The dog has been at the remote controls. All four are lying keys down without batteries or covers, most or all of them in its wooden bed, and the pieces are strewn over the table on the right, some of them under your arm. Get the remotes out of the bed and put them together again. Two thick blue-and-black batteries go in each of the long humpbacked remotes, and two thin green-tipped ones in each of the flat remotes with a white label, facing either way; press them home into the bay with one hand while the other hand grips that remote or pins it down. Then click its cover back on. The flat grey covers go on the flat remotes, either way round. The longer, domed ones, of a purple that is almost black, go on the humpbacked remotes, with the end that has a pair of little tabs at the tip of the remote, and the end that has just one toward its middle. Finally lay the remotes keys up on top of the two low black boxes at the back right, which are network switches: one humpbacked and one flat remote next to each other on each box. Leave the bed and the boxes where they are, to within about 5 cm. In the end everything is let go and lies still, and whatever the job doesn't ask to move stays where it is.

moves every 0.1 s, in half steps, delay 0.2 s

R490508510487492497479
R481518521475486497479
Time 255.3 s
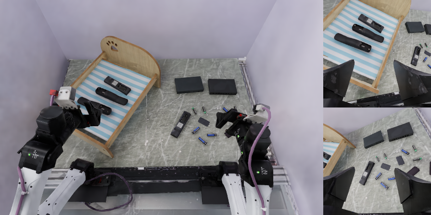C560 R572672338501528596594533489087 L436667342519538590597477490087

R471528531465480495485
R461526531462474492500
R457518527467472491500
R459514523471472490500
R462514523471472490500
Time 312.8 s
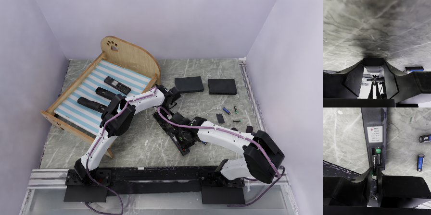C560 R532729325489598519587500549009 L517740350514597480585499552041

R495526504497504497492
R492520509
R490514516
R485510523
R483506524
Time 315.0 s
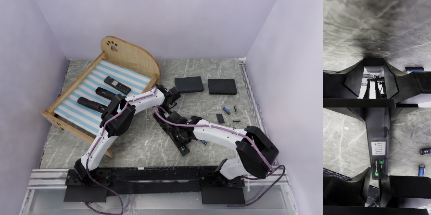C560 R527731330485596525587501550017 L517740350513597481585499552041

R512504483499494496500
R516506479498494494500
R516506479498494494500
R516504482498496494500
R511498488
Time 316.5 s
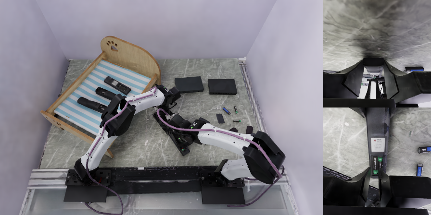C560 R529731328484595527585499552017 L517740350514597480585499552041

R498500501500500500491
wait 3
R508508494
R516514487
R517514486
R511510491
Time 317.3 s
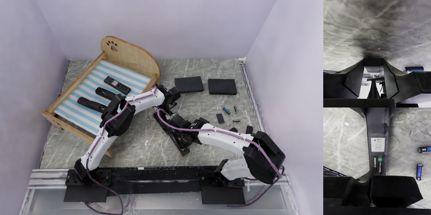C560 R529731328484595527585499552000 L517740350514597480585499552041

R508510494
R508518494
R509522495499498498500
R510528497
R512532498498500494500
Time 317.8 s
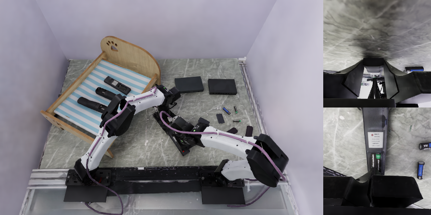C560 R531733326484595528585499552000 L517740350514597480585499552041

R512536498497500493500
R512536498497502493500
R510528500498502494500
R510528500498502494500
R510528500498502494500
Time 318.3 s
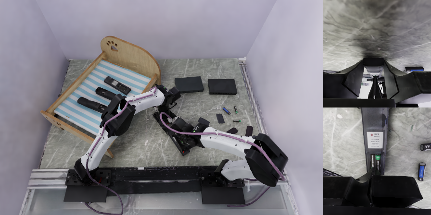C560 R531734326484595528585499553000 L517740350514597480585499552041

R510528500498502494500
R510528500498502494500
R510528500498502494500
R510528500498502494500
R510528500498502494500
R510528500498502494500
R510528500498502494500
R510528500498502494500
R510528500498502494500
R510528500498502494500
R506484501497500497500
R500440500500500500500
R524430517496490495540
R540424537496482495540
R551442544495476494540
R562466548491470492522
R559478548489460493519
R550480552490458498510
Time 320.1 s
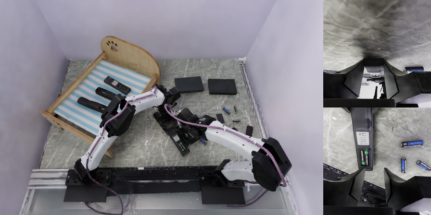C560 R538725332487596527583495556046 L517740350514597480585499553041

R543488563492460499500
R535492569494458502500
R530494573497460505500
R530498579499464508500
R530498581500466510500
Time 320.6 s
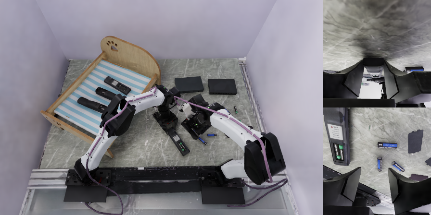C560 R550724342489598518571495570059 L517740350514597480585499553041

R527500581502468512500
R526504580503470513500
R522506572506474513500
R516506564506476513500
R509504559508480514500
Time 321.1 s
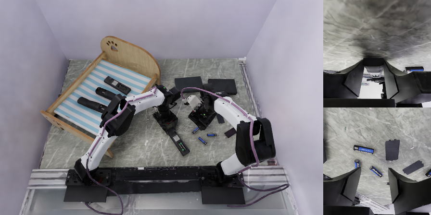C560 R559727355485598513560498580059 L517740350514597480585499553041

R505500557508484514500
R498496545510488512500
R493500536509492511500
R489504527509494511500
R487510526506498511500
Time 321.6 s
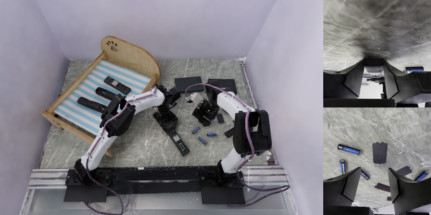C560 R563729361483598512553499585059 L517740350514597480585499553041

R488516520503498510500
R488520514503500510500
R489522512503500510500
R489518509502500509500
R489516506500500510500
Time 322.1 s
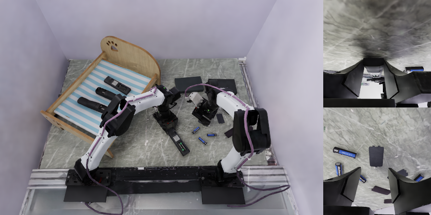C560 R563731363482597514551497586059 L517740350514597480585499553041

R490512503499500508500
R491510502499500508500
R490510500499500508500
R493510501499500508500
R493508501499500508500
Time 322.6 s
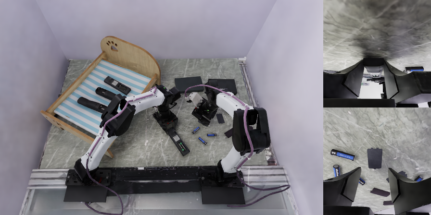C560 R563732364482597515551496586059 L517740350514597480585499553041

R494506499498500507500
hold
hold
hold
hold
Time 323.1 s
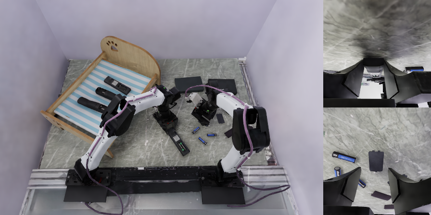C560 R562733364478596514551499586059 L517740350514597480585499553041

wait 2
R501514504
R499528508502504499500
R498538507
R498538504
R498526504500502500500
R498516504
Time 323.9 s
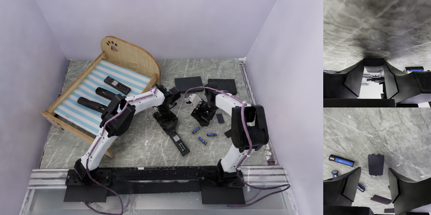C560 R562737364477596514551500586059 L517740350514597480585499553041

R498510504
R497510503
R498510504
R498510504
R498510504
R497510503
R497510503500502500460
R498510504500502500460
R499510498498504501460
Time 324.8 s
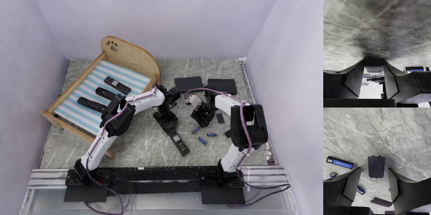C560 R562739364478596514551500586054 L517740350514597480585499553041

R498510494497504500467
R498510494497502500467
R498510494497502500467
R500470497
R503430500499502498490
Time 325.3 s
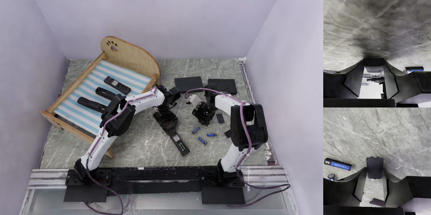C560 R562739365478596515552499585034 L517740350514597480585499553041

R485420478499508498490
R469412461500512497490
R457418450505514496490
R453432435503518495490
R462452420499524493490
R469464417495526491490
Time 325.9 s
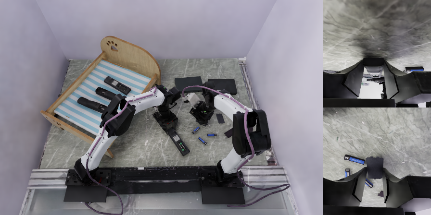C560 R556730360477596515554499584034 L517740350514597480585499553041

R469466417498530491490
R466464422502532493490
R468468425502534493490
R462470430505538496490
R459476436506542498490
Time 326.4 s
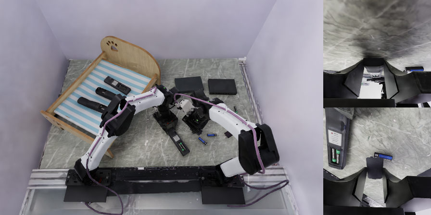C560 R546726345480597516563500578034 L517740350514597480585499553041

R460482440506542498490
R458488451508540501490
R462494466510540502490
R468498477511536504490
R468494489514532504490
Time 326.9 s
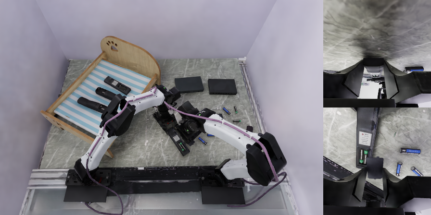C560 R537724333482597518573501568034 L517740350514597480585499553041

R472490500515526506490
R477488506517522505490
R488494510514516504490
R494498512514512502490
R498502514514508502490
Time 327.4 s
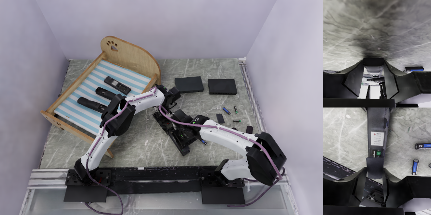C560 R530727327484597520583502556034 L517740350514597480585499553041

R500504516513506500490
R498504517511504501490
R498500517511502501490
R498496517511502501490
R500492516510502500490
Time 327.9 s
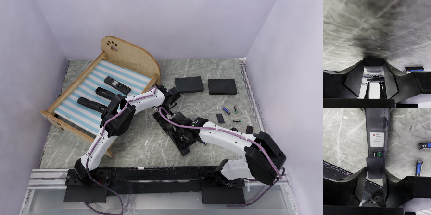C560 R530730327484596522584502554034 L517740350514597480585499553041

R500488516510502500490
R500488516510502500490
R500488516510502500490
R500488513510502500490
R499488511507502499490
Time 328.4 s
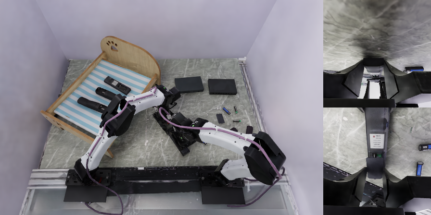C560 R530730327484596523584502553034 L517740350514597480585499553041

R496490508506500501490
R495490507
R494490505
R494490502
R494492502
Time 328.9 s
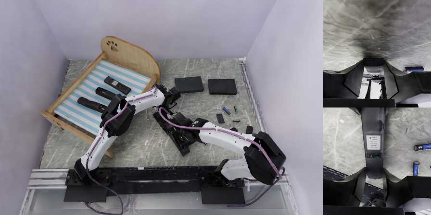C560 R531730328486596525585499553034 L517740350514597480585499553041

R494494502
R496496501
R496496501
hold
hold
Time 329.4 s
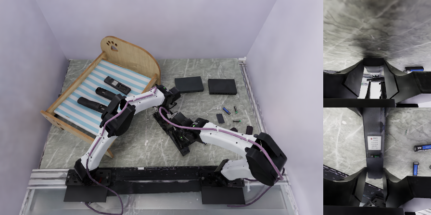C560 R530729329484595526585499553034 L517740350514597480585499553041

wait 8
R500510497499502498490
R502518496
R502524496
R503528497
R504530499
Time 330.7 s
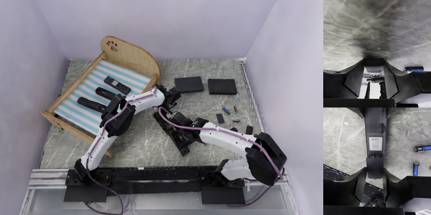C560 R530729329484595527585499553034 L517740350514597480585499553041

R506532498
R508532494
R509532492
R509528492
R511526494
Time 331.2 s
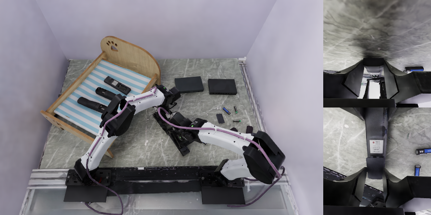C560 R529730329483595527585500553034 L517740350514597480585499553041

R512526493
R514528489496502495490
R517530486495502494490
R519528485495502494490
R522530482494502492490
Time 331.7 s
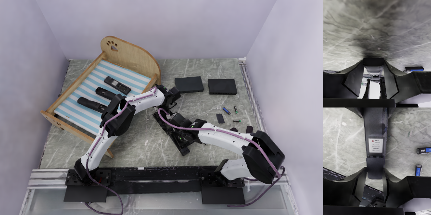C560 R530731329484595526585499553034 L517740350514597480585499553041

R524532478491502492490
R528538475490502490490
R533544471487502487490
R536546468486502486490
R538546467486502486490
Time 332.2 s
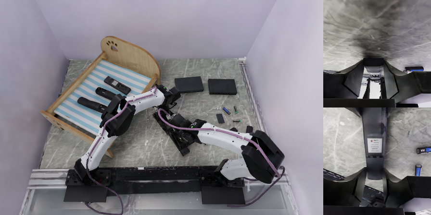C560 R530732329485595526585499553034 L517740350514597480585499553041

R541548465485502484490
R544552462485502481490
R548556461484502480490
R551558459484502480490
R553556457482502481490
R553552457482504481490
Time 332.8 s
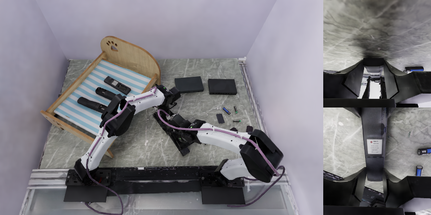C560 R530734329486595526585498553034 L517740350514597480585499552041

R553552457482502481490
R552552456482502481490
R553552457482504481490
R553552457482504481490
R553552457482502481490
R553552457482502481490
R552552456482502481490
R553552457482502481490
R553552457482504481490
R553552457482502481490
R552552456482502481490
R552552456482502481490
R500500500500500500490
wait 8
R502502499500500500514
R502502499500500500513
R502502499500500500513
hold
hold
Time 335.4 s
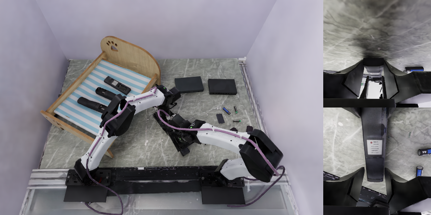C560 R530734329486595526585498553045 L517740350514597481585499553041

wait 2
R502472499 L500500500500500500520
R502442499 L500500500500500500520
R502434499 L500500500500500500519
R495434509500510516530
R499450511494518525530
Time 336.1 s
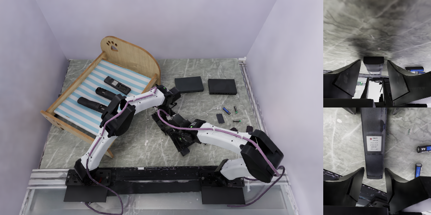C560 R530731328487596526585498553046 L517740350514597481585499553059

R503464510491526533522
R500464516490530539500
R493466513489528544500 L502492496
R492470512489528547500 L504484492
R489474512488526548500 L519486469
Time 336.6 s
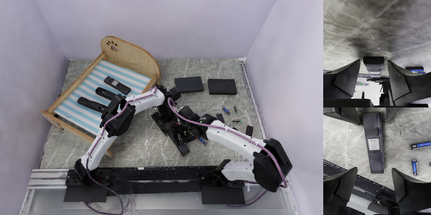C560 R530723331477593527589509544075 L517740350514597480585499553060

R486472514489526550500 L531486447
R483468517491524553500 L536490440
R482466519493522555500 L538494436
R482464519494520556500 L526500456
R481460521494518556500 L514506479
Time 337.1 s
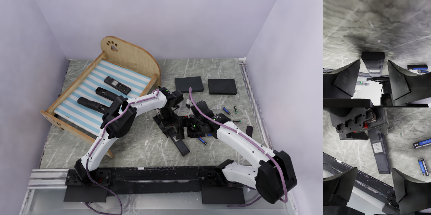C560 R531718335459587528590535525075 L520740346513597480585499552060

R480456523495516558500 L504504492500496500460
R480454523496516559500 L502500496502496499460
R482450525498514561500 L502500496502498499460
R482448525499512560500 L501500494500498500460
R484442528500508561500 L501500494500498500460
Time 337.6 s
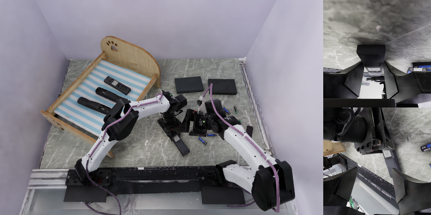C560 R532712339439572532577563506075 L523740341513597480586499551041

R485438530502506563500 L499500496500498500460
R488436530502504563500 L499500496
R490436529503502564500
R491438528504498559500 L497470503502496490490
R494438525505494555500 L493440508504494479490
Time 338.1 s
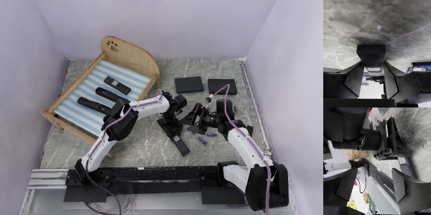C560 R532705344424553538556583497075 L523740340513597480585499552041

R496438524508492548500 L493418511503492472490
R501430527510488551500 L499394524507490458490
R507422531511484552500 L502388534510488448490
R514406543511476552500 L498394532509488444490
R520390548515470550500 L499400531509490441490
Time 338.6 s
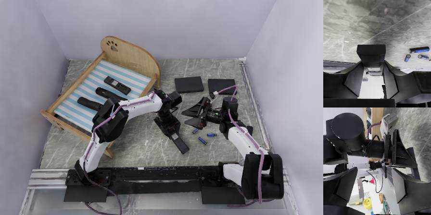C560 R532697351412526540526596493075 L520730340525595483582488555041

R517406530518472535500 L506406533511492437490
R511418514525478521500 L509408534513496436490
R505438493525484508500 L509408534517498435490
R504460492521490504500 L510408535520500435490
R505474496514494502500 L508408535523502436490
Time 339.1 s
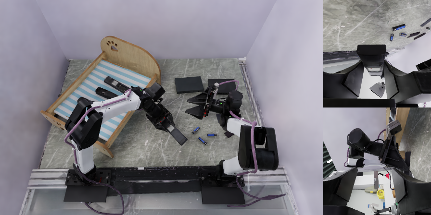C560 R534686359405504531502600494075 L516714344553584491570462561041

R506480501513496500500 L509408537524504434490
R505486503510498500500 L506412536529508433490
R504492505507500499500 L503414536531510434490
L502414534535512436490
R501504502 L499412534538512436490
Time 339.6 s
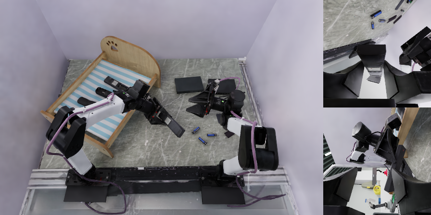C560 R535682358404501528501600501075 L513702348577564500552436557041

R500504503 L498414532542514438490
R500504503 L494418531545516438490
L491424530550518441490
L487428528552520443490
L484436525555520448490
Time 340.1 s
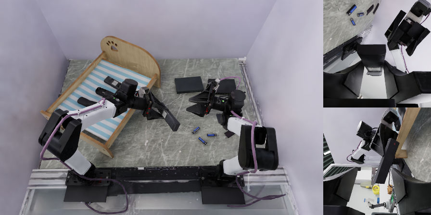C560 R535682358404500528501600502075 L511694352591540506533418546041

L483450524558522451490
R481510479 L484482521554522459490
R466516461 L482504519549520466490
R456522448 L484514515544516472490
R463518450 L488508510536512478490
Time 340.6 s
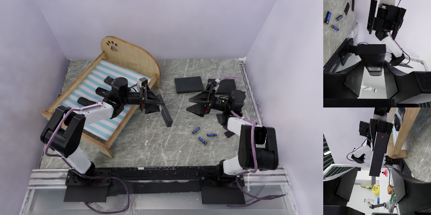C560 R535682358404500528501600502075 L508686357599512505511403521041

R470512460 L493498508529508485490
R476512470 L495494507522506490490
R475516466 L498498510515502493490
R475514466 L499504511511500494490
R480510472 L498506514509500495490
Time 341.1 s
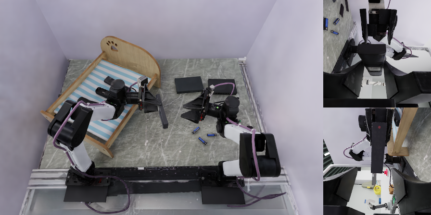C560 R528685351404501527501600499076 L506687357600501498501400505041

R484508474 L498508514506498498490
R486508476 L499504511
R486510476 L499496506
R484510474 L503494503
R488508476 L503496503
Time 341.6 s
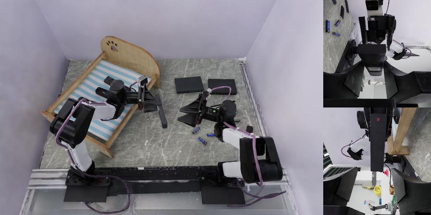C560 R525686348404501528501600499076 L505688358600499498499400503041

R492506481 L503496503
R496504485506502501500 L503496503
R497504487 L503496503
R497506484 L503496503
R497506484
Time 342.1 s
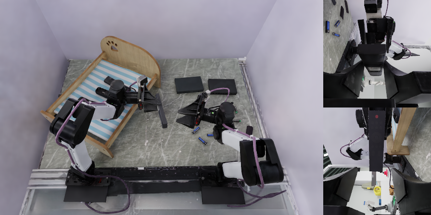C560 R523687347404501528501600499076 L505688358600499498499400502041

R497504487
R499498493
hold
hold
hold
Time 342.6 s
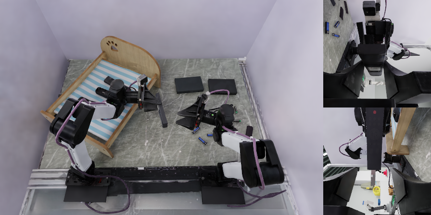C560 R523687345404501529501600500076 L505688359600499498499400501041

hold
hold
R472498513
R444494522497498500500
R434492527
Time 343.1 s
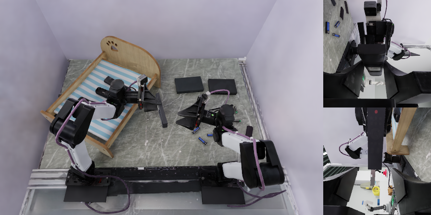C560 R523687345404500529501600501076 L505688359600499498499400501041

R433486541
R436484549503508500500
R445486544503508500500
R453488538503506500500
R475486533504506502500
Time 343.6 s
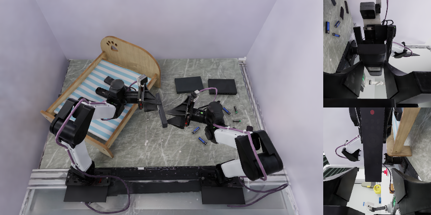C560 R511688346403502525502600498076 L505688359600499498499400501041

R486484527506506501500
R493484521506504501500
R494484518506502501500
R494484515506500501460
R493484513504500502460
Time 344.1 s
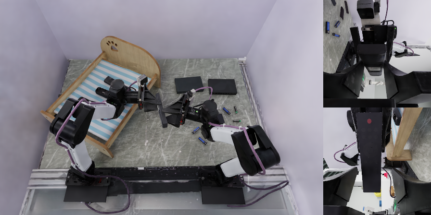C560 R507688349404503528502600498076 L505688359600499498499400501041

R494486512504500502460
R496496508500500500460
R497496505500500500460
R498498504500500500460
R498498504 L502500496500502500530
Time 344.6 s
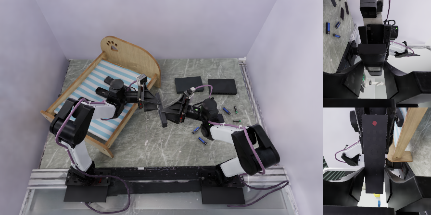C560 R507687350404502528502600500041 L505688359600499499499400501041

L502502496500502500530
L502502496500502500529
L502502496
R502502496
R501502494
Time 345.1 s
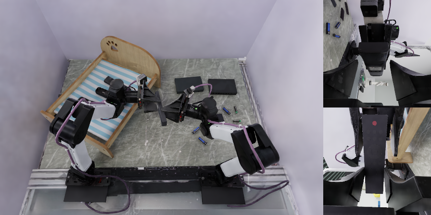C560 R506686351404501528501600500041 L505688359600499499499400501070

R501502494
R502502496 L470502501
R502502496 L439502500
R502502496 L412502499
R531502488 L407488508493488503500
R559502478 L418468512488480507500
R567504475 L444466507486480508500
R551502505505510491490 L446478513480474513500
